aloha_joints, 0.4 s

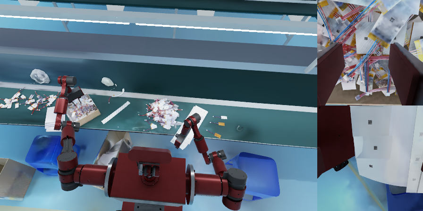R joints 137 -86 -116 -93 37 134 -18, 349 -185 47, -10 5 -99, 85 -51 -11, 92. L joints -141 -61 106 -60 -32 107 -40, 589 681 136, 0 1 -100, 67 -74 0, 41. Camera -136 -41 1335, 53 3 -84, 8 -100 1
[-2.457, -1.059, 1.851, -1.043, -0.557, 1.866, -0.700, 0.45, 2.384, -1.509, -2.026, -1.617, 0.640, 2.339, -0.307, 1.00]

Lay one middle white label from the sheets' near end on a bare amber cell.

[-2.457, -1.059, 1.851, -1.043, -0.557, 1.866, -0.700, 0.45, 2.376, -1.507, -2.028, -1.615, 0.635, 2.330, -0.305, 0.60]
